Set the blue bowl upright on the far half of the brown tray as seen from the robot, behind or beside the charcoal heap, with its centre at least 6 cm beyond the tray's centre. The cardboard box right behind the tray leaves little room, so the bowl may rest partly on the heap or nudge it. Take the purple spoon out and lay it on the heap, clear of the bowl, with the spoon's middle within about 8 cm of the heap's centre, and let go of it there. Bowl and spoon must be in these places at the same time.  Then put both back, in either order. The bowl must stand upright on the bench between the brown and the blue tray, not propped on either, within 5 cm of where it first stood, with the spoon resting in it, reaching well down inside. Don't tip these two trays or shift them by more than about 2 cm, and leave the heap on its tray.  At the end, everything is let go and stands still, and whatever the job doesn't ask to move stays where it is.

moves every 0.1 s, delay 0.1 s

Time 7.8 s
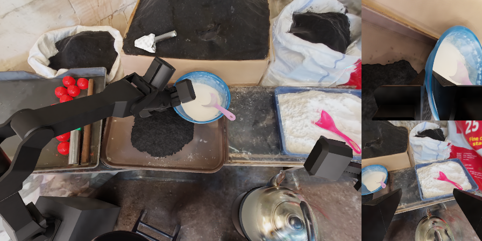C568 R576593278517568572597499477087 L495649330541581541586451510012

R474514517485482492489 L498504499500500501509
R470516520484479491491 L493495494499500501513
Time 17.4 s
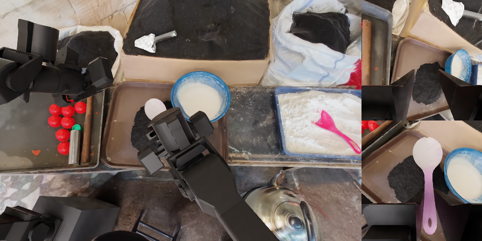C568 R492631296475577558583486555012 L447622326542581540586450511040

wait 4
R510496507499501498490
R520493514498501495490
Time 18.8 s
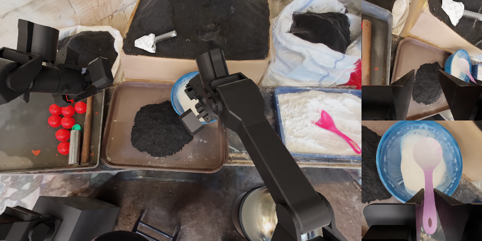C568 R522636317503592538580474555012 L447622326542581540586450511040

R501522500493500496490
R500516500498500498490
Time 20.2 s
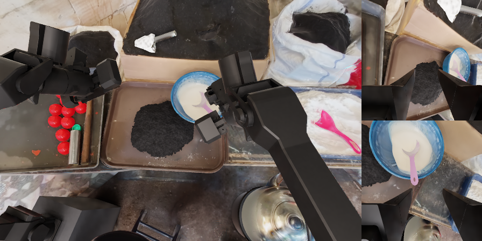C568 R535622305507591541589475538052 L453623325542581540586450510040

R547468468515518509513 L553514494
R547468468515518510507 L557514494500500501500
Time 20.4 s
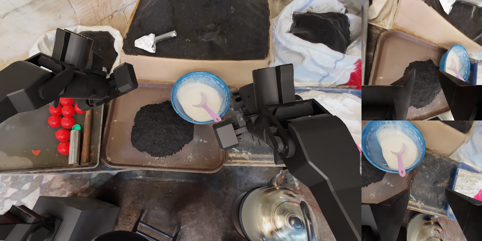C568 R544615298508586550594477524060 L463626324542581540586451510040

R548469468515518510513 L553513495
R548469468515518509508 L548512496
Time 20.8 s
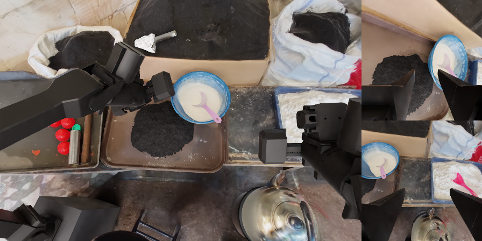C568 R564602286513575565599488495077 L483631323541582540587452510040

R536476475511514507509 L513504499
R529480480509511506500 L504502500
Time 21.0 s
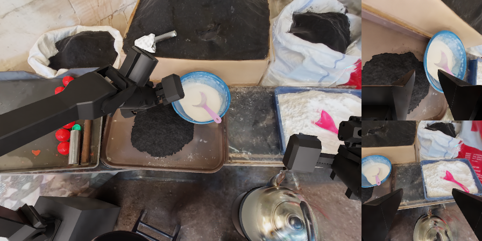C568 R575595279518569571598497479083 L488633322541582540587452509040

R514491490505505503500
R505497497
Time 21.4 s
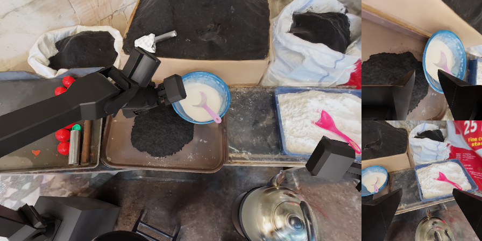C568 R578593277518566573597501475085 L488633322541582540587452510040

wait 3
L504510506501500501500
L508521512502499501500
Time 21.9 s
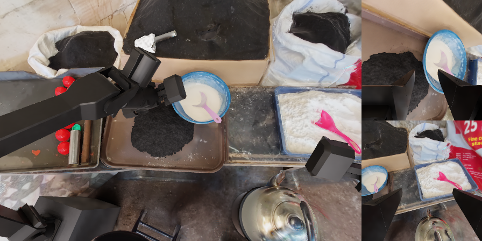C568 R578593277518566573597501475085 L488634322540582540587452510040

L513529516502500501492
L515530517501500501492
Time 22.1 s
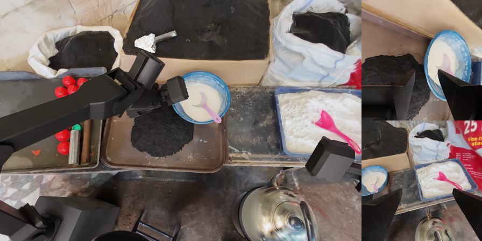C568 R578593277518566573597501475085 L490639325540582542588453510037

L513526515501500500491
L512521512
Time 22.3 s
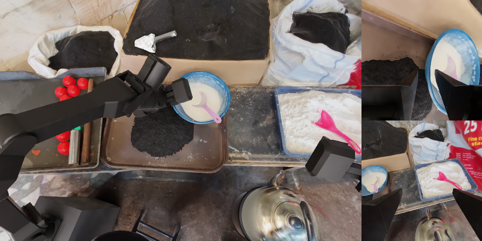C568 R578593277518566573597501475085 L493646329539582542588453510028

L507511506500500500487
L503502502500500500491
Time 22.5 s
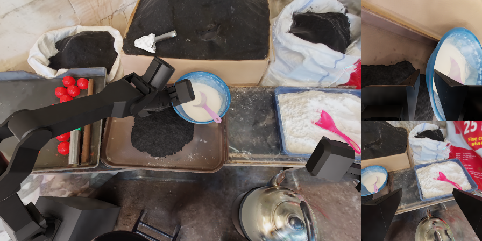C568 R578593277518566573597501475085 L494649330539582542588453509021

L500498500500500500490
hold
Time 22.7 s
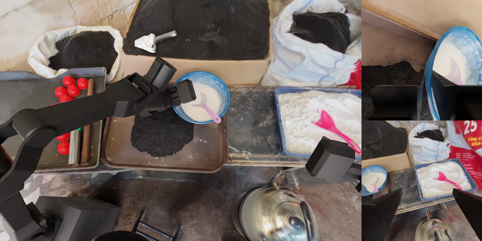C568 R578593277518566573597501475085 L495649330539582542588453509010

L500500500500500500490
L500500500500500500494
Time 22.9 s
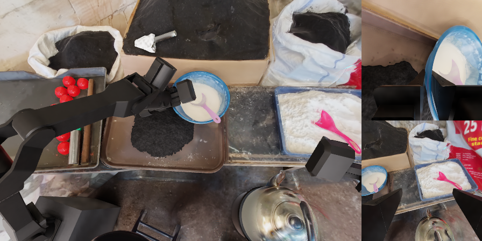C568 R578593277518566573597501475085 L495649330539582542588453509006

L500500500500500500495
hold
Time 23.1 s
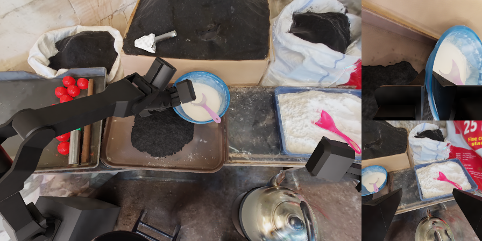C568 R578593277518566573597501475085 L495649330539582542588453509005

L500493499
L500487498
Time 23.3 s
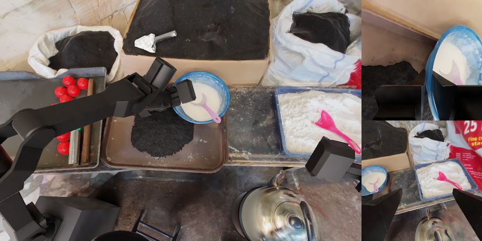C568 R578593277518566573597501475085 L495649330539582542588453509005

L501479497
L501472498500500498496
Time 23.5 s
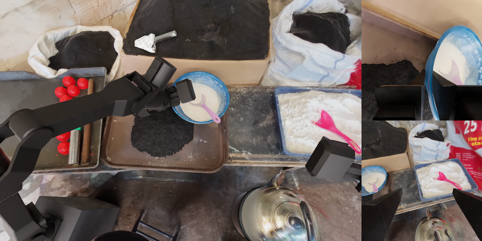C568 R578593277518566573597501475085 L494647330538583541589455510005

L502471498
L502474497
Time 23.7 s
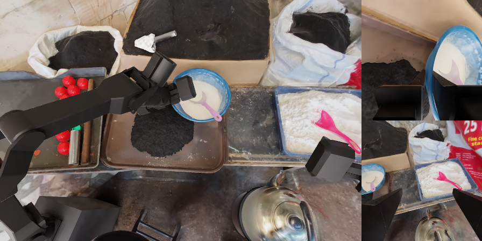C568 R578593277518566573597501475085 L494642329538583541588454510005

L501485498
L501493500
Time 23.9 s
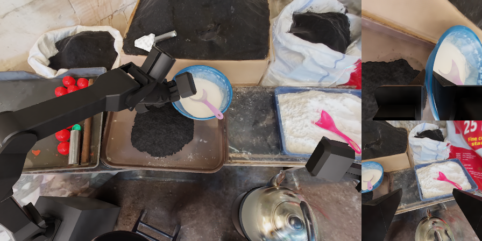C568 R578593277518566573597501475085 L494638328539583541588454510005

L501496501
L501497500
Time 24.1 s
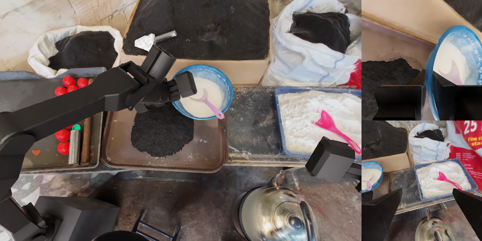C568 R578593277518566573597501475085 L494638329539583541588454510005

L501498500
L501497501
L500498501
L501498500
hold
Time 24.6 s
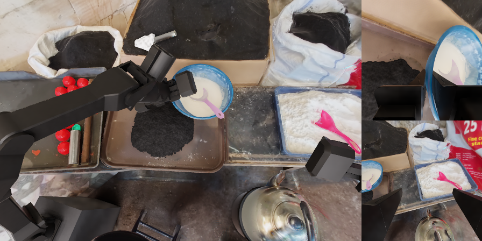C568 R578593277518566573597501475085 L495637329539582541588453510005

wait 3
L506500496
L512499492
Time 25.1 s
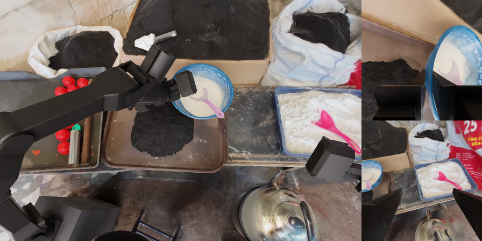C568 R578593277518566573597501475085 L495637329539582541588453510005

L520499487
L524500484
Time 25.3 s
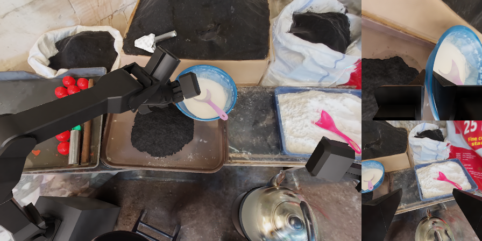C568 R578593277518566573597501475085 L498637327540582541588453509005

L532498480
L536498477
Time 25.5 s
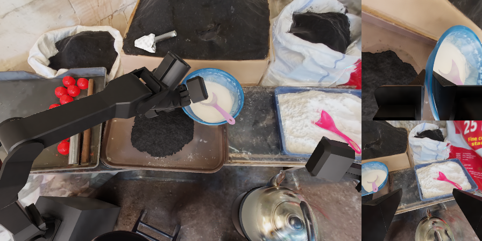C568 R578593277518566573597501475085 L503637323539582541588453509005

L540499473
L542498472
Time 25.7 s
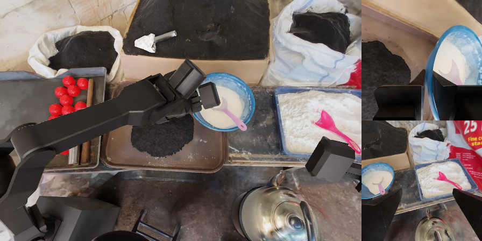C568 R578593277518566573597501475085 L511636318539582542588453509005

L543499472
L542499472499500500496
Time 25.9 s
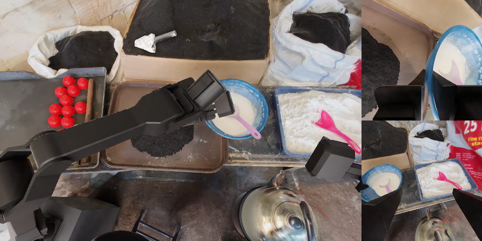C568 R578593277518566573597501475085 L522636311539582542588454509005

L534509478
L526518484
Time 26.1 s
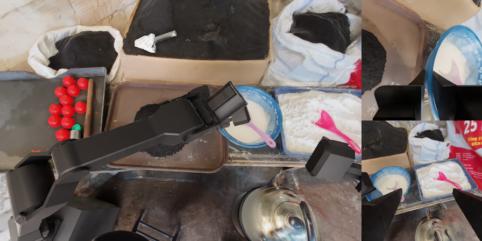C568 R578593277518566573597501475085 L530637306540582541588453509005

L513525494
L506525499
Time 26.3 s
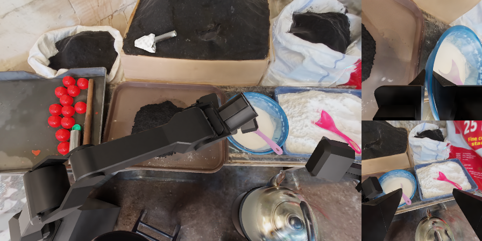C568 R578593277518566573597501475085 L533643304539583541588454509005

L502520500
L500515501
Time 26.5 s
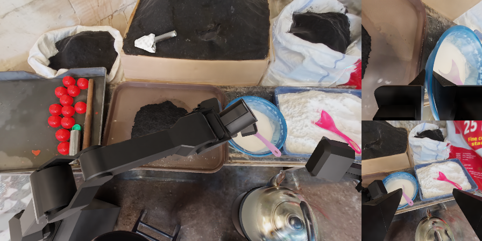C568 R578593277518566573597501475085 L533646304539583541588454509005

L500511500
L500509500
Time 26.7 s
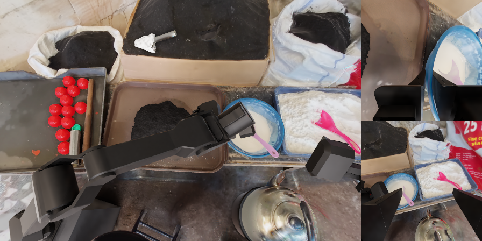C568 R578593277518566573597501475085 L533649304539583541588454509005

L500506500500500500514
L500503500500500500508
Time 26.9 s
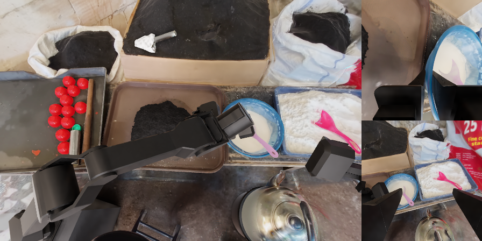C568 R578593277518566573597501475085 L533650305539582541588453509005

L499502500500500500522
L499503500500500501509
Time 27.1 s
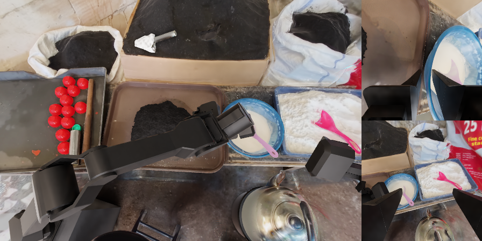C568 R578593277518566573597501475085 L533649305540582542588452509019

L494493495500499501513
L489483490
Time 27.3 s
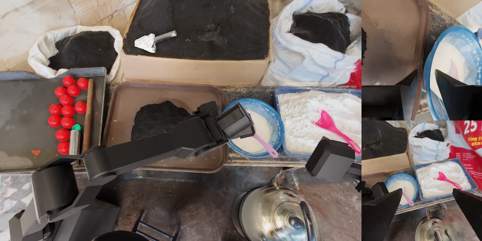C568 R578593277518566573597501475085 L533649304540582542587452509029

L479469485500500500516
L471462483500500501513
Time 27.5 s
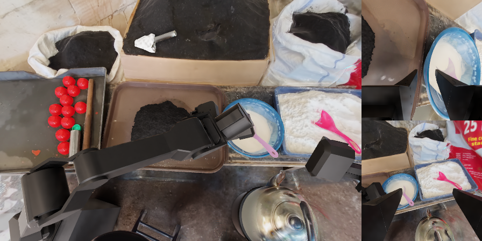C568 R578593277518566573597501475085 L531644302540582542587452509035

L463460486500500501526
L458461489500500501519
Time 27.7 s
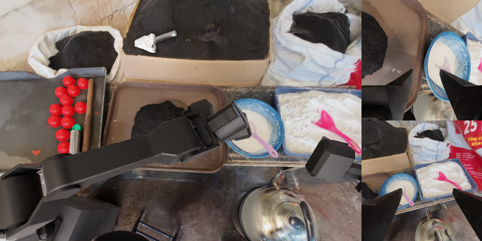C568 R578593277518566573597501475085 L525635299540581542587452509051

L464470493500500501521
L472478495500500501509
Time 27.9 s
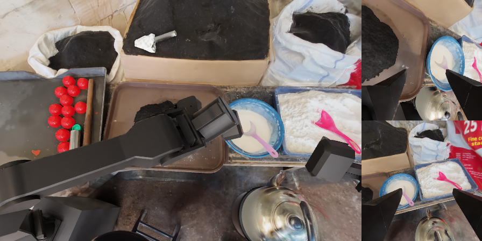C568 R578593277518566573597501475085 L517627297540581542587452510070

L485490497500501500506
L494498498
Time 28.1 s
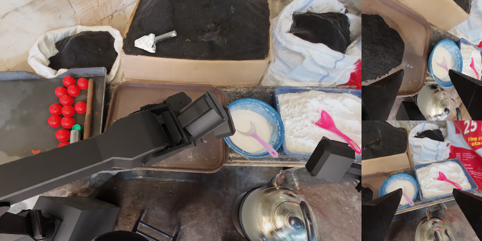C568 R578593277519566573597501475085 L512623296540581542587452510078

L499503500
L500503500
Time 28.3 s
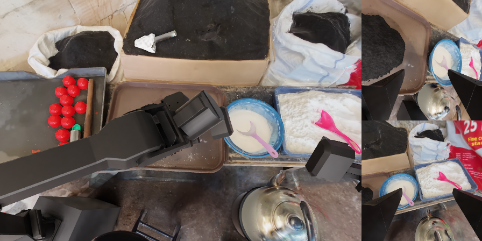C568 R578593277519566573597501475085 L512623296541581542587452509077

hold
L499502499
hold
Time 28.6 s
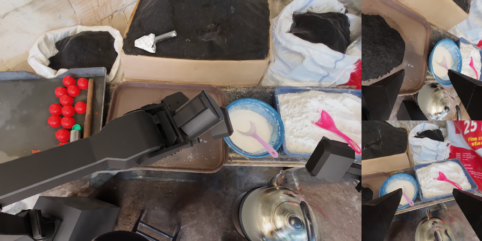C568 R578593277519566573597501475085 L512623296541581542587452509077

hold
hold
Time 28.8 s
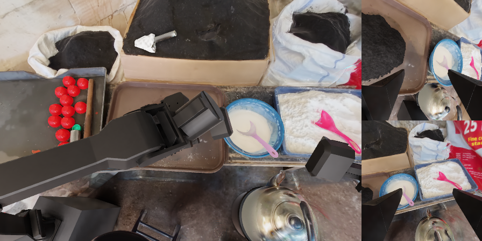C568 R578593277519566573597501475085 L512623296540582542587452509077

hold
hold
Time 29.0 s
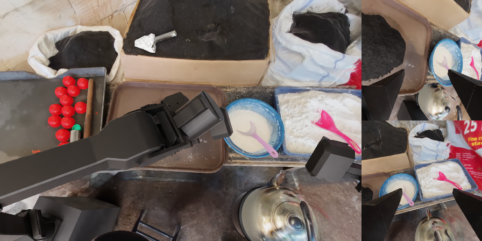C568 R578593277519566573597501475085 L512623296540582542587452509077

hold
hold
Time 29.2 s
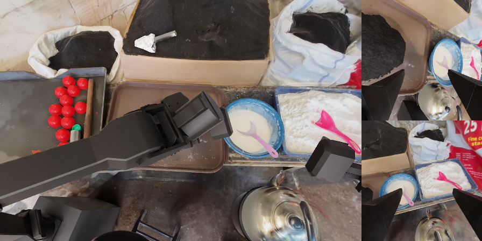C568 R578593277519566573597501475085 L512623296540582542587452509077

hold
hold
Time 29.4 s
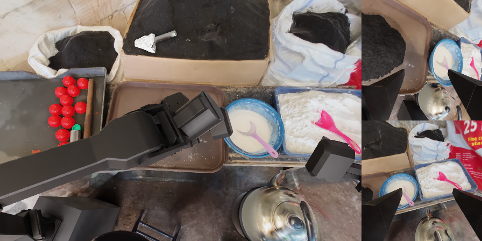C568 R578593277519566573597501475085 L512623296540582542587452509077

hold
hold
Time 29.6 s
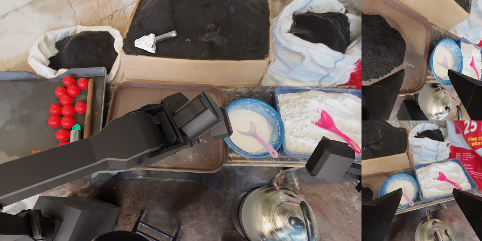C568 R578593277519566573597501475085 L512623296540582542587452509077

hold
hold
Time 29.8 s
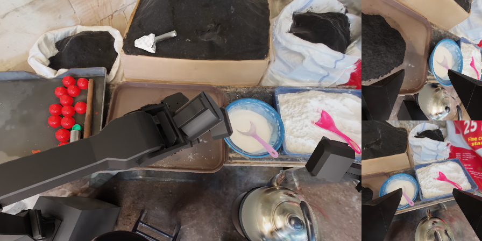C568 R578593277519566573597501475085 L512623296540582542587452509077

done
